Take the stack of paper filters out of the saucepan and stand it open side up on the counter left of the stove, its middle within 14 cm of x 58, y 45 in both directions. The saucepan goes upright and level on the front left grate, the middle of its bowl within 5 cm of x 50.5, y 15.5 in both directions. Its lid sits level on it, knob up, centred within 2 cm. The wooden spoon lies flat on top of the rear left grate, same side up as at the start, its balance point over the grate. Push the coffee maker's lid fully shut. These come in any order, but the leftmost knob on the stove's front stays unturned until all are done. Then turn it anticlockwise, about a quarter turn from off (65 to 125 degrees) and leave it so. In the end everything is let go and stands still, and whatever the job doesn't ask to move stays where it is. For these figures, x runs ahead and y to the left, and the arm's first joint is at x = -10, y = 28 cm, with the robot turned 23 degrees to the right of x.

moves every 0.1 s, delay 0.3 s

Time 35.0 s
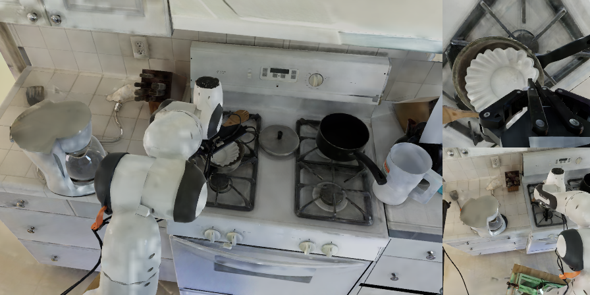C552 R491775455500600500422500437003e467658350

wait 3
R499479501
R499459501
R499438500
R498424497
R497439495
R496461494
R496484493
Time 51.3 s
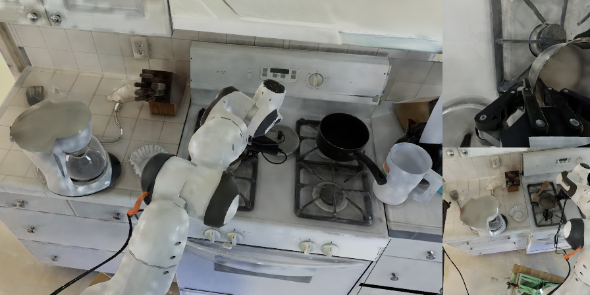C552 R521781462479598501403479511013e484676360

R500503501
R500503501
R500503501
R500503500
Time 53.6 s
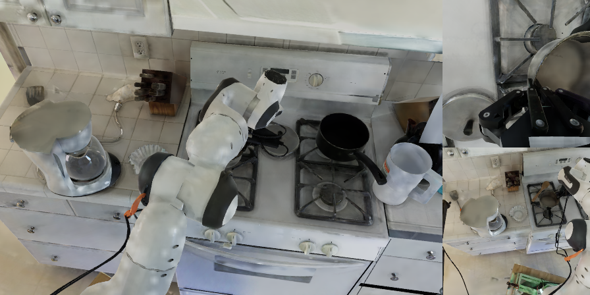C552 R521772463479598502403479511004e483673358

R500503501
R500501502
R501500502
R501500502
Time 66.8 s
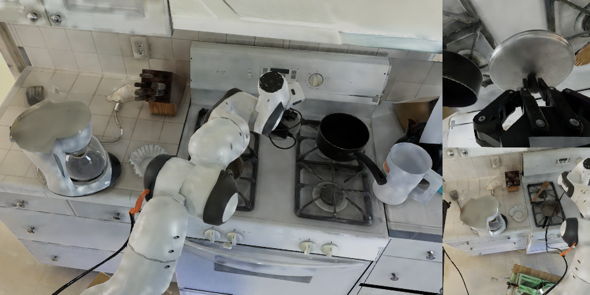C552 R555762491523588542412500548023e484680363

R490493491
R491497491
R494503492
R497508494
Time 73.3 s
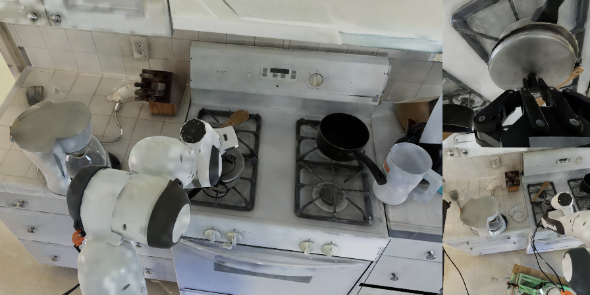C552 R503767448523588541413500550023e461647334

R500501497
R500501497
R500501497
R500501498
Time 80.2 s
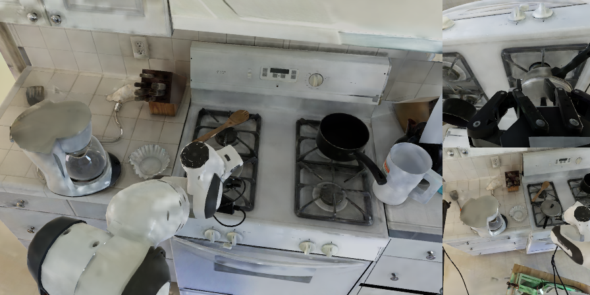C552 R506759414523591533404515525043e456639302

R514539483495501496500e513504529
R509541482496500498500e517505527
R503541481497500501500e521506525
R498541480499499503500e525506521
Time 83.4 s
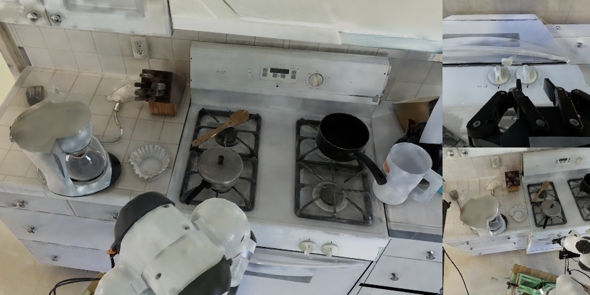C552 R494792386504593536401500513043e481646311

hold
R501515505498500500500
R502528511496500500500
R502535514495499500500
R499543518496498501500
R499549520497498502500
R499544518498498502500
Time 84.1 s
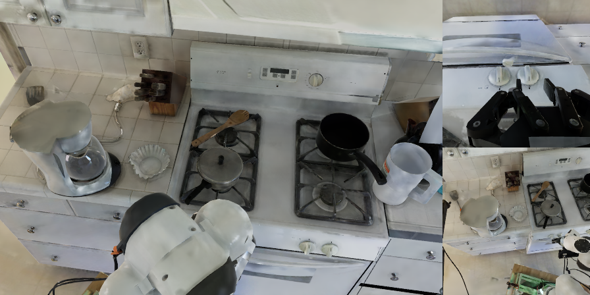C552 R494795387506594534401500515043e485647311

R499541516499497502500
R500538515500497501500
R501530511
R501523508
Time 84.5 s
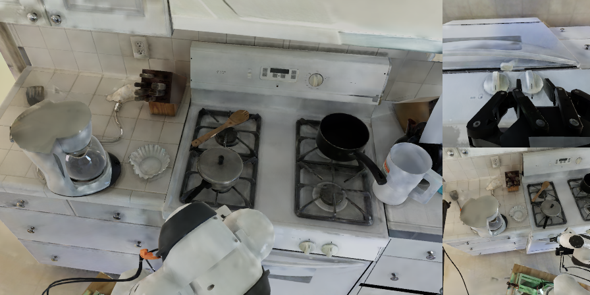C552 R494805392505595531401500516043e500656311

R500515505
R501511502
R502508501499499498500
R502507500498498497500
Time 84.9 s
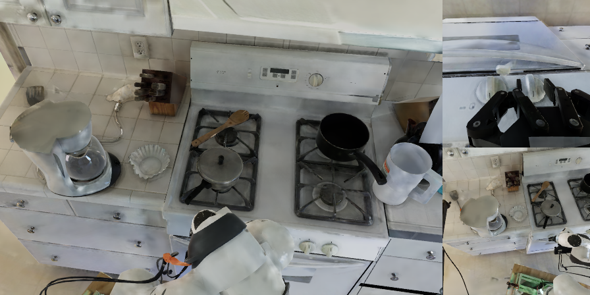C552 R494812395503595532401498514043e510664310

R502507499498498497460
R501506499499499497460
R501503499499499498460
R502501499500500499469
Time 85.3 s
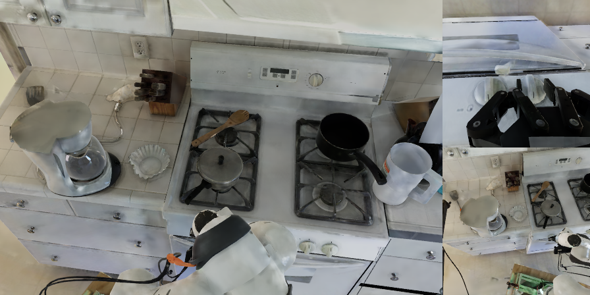C552 R494813395502595532401498514042e511666311

R502500499500500500478
R500499499500500500488
R500499499500500500488
R500499499500500500488
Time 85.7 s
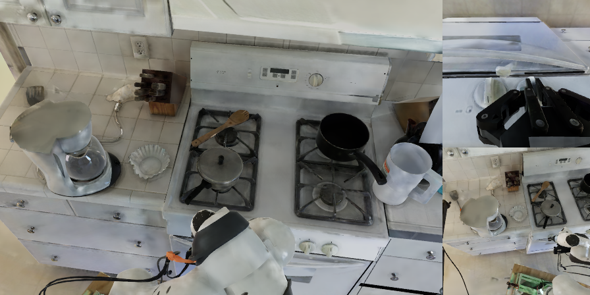C552 R494814395504595531401500513012e511666312

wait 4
R500499499499499495490
R500499499499498491490
R501499499498497484490
R501499499497496479490
R501499499496496475490
R501499499496495473490
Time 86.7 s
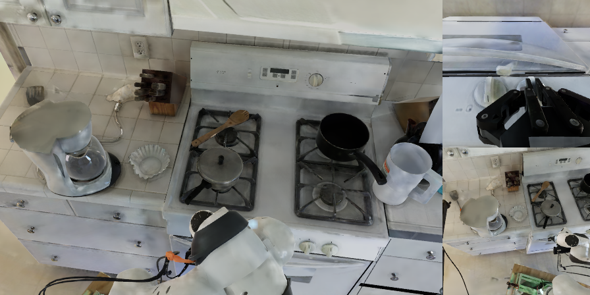C552 R495814395507595531401503512012e510666313

R501498499496495472490
R501498499496495472490
R501498499496495473490
R501498499497495473490
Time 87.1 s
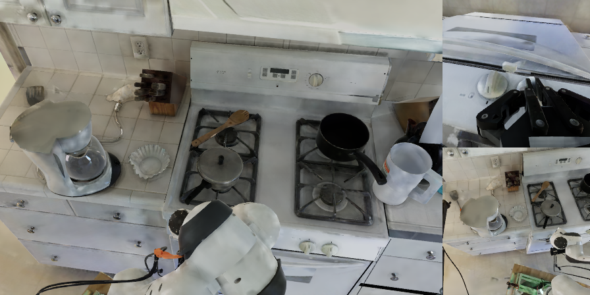C552 R495814395527592529404526507012e506662318

R501498499497495474490
R500498499496495474490
R500498499496495474490
R500498499496496474490
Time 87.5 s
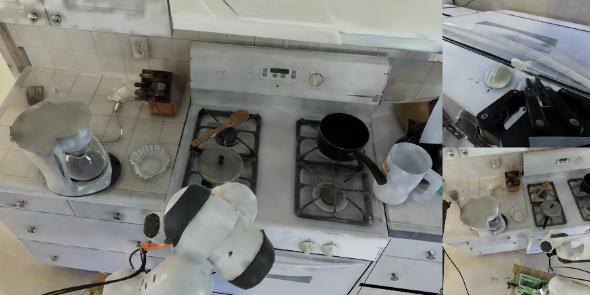C552 R495814395550582528414552500012e500661328

R500498499496496473490
R500498499496496473490
R500498499496496473490
R500498499496497473490
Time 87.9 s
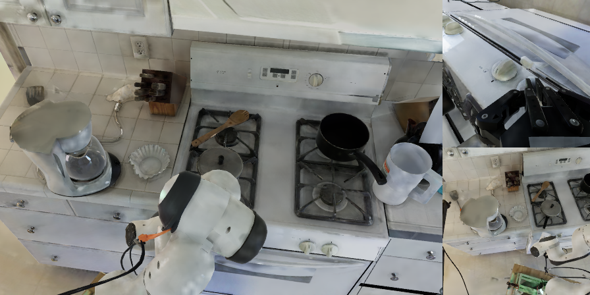C552 R496814395568567530431572493012e497665339

R500498499496497473490
R499498499496497473490
R499499499496497473490
R499499499496497472490
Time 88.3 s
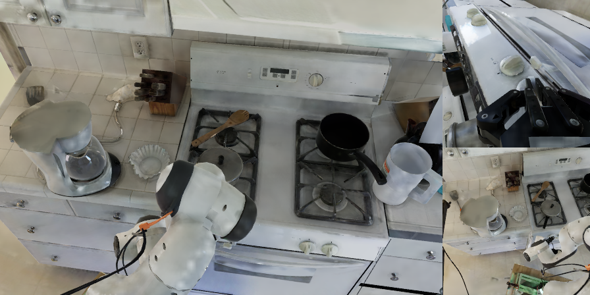C552 R496813395581548533453587487012e493674353

R499499499496498476490
R499499499496499479490
R499500499497500485490
R499500499497501490490
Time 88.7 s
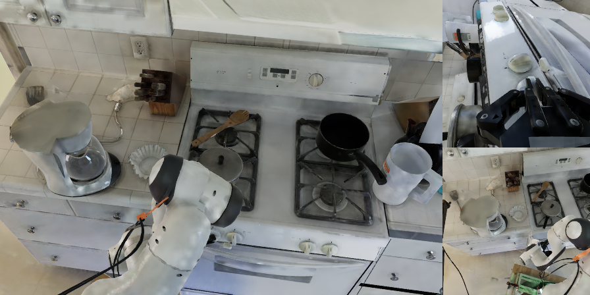C552 R496813395589527537477596483012e487685365

R499500499498502494528
R499500499498502496528
R499500499498502497527
R498504498497502498518
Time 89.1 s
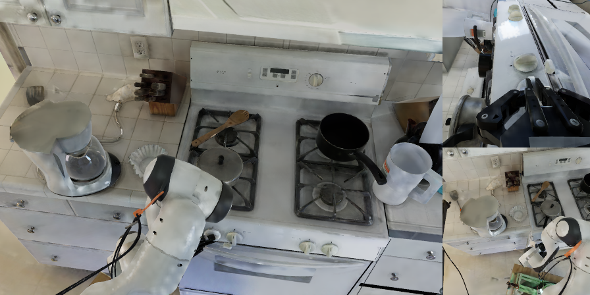C552 R496813395591516538491598482012e482693371

R498506498497502499510
R497507498497502499500
R497507498497502500500
R497507498497501500500
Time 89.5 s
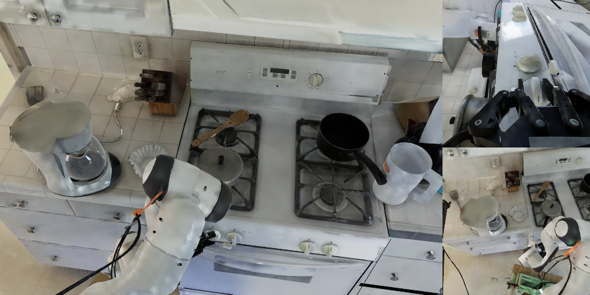C552 R497811395592513538494598483038e482694371

R498505498
R498503499
R498502499
R499502499
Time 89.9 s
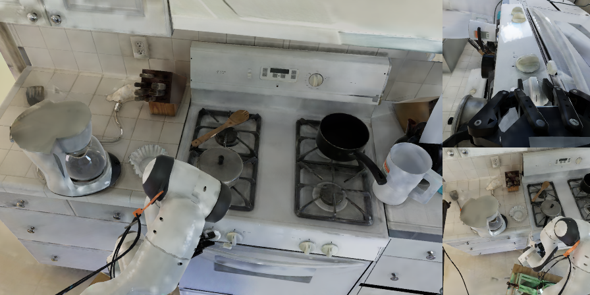C552 R496812395592513537493598482039e481695372

R488499492499501503500
R478497485500503506500
R473486481501505512540
R474475477501507518540
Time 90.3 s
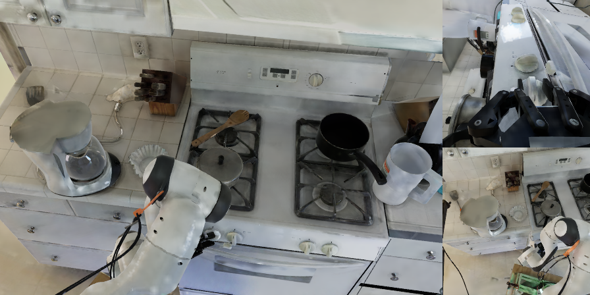C552 R496813395592513537494598481039e481695372

R482464476502508523540
R493454477503508525536
R502447478504507525527
R505444477503506524518
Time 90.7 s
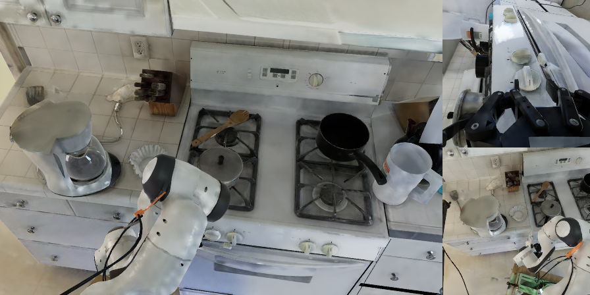C552 R485812394591524533482597481055e482691370

R509456477502503515509
R513470477500501506500
R514485477
R509494479
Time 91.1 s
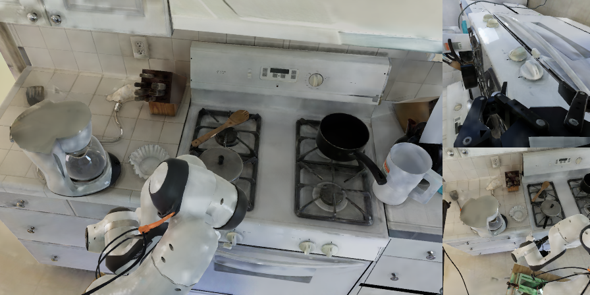C552 R480800394583548527453588488087e490672354

R506497483
R506497484
R507496488
R506496492
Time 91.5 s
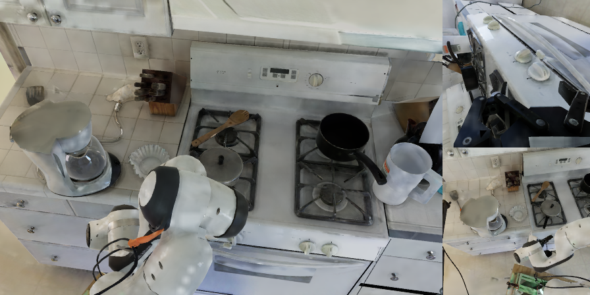C552 R481795391582551528451586488087e488662344

R504497496
R502498499
hold
hold
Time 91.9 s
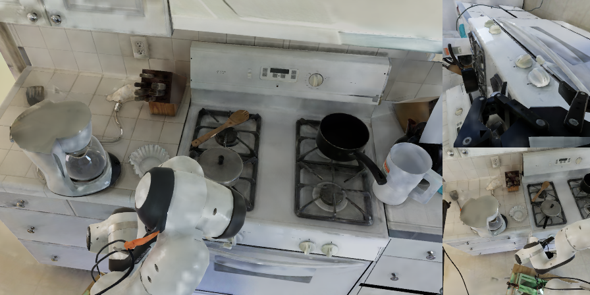C552 R483795388582550527451586487087e487660342

R499502501
R499502500
R499502500
R499502500
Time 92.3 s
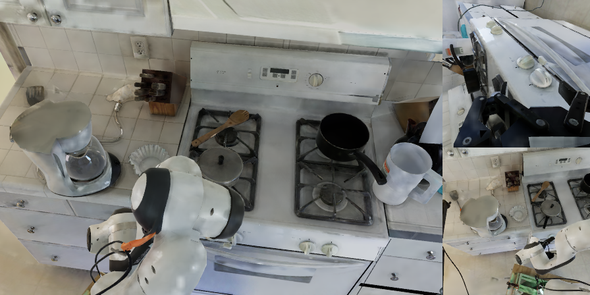C552 R483794388583550527452587488087e486659341

R499502500
R499502500
R499502500
R499502500
R499502500
R499502501
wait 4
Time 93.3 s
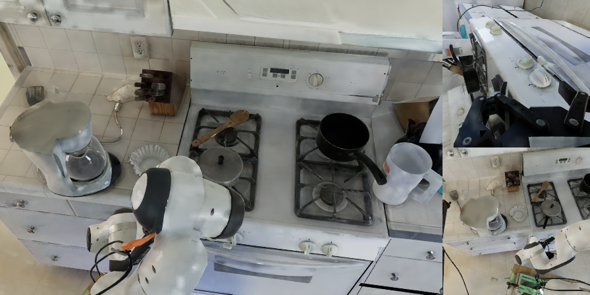C552 R483794388582550527451587488087e486659341

hold
hold
hold
hold
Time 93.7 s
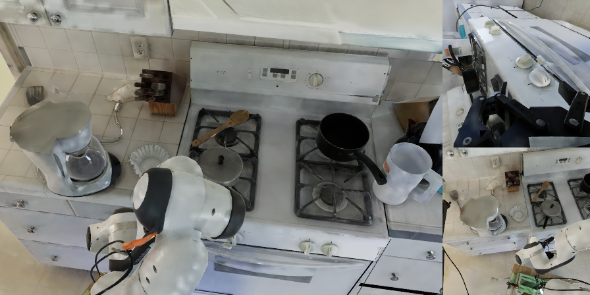C552 R483795388582550527451586488087e486660342

done
